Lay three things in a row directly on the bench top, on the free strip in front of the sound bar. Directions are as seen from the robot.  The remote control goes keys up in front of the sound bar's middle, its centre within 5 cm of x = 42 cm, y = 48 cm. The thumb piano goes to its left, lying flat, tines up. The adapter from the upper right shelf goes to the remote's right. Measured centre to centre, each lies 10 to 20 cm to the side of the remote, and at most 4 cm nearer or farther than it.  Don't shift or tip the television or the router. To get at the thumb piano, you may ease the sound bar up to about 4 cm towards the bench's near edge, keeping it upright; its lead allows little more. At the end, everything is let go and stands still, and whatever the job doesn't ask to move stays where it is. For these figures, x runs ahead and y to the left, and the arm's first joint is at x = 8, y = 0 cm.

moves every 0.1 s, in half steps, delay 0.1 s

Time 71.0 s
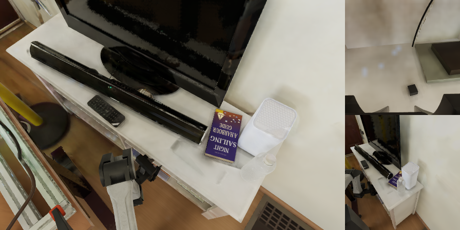C563 R488758320563534570574503432042

R536526492494518494500
R533522494494518494500
R531520495494516494500
R532520498494516494500
R533520496495516494500
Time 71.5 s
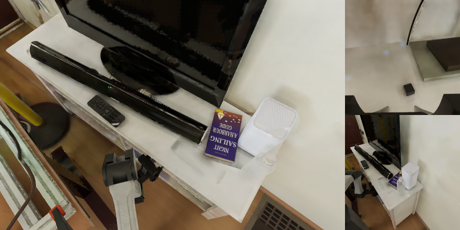C563 R491762321567533566569502428042

R529516494493514496500
R526512491493512496500
R523506493493510496500
R520504496495510496500
R520504496495508496500
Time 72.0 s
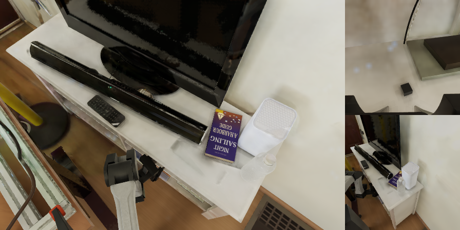C563 R492764320569533564567502426042

R520504496495508496500
R518502497495506496500
R511502497497504497500
R504500499
hold
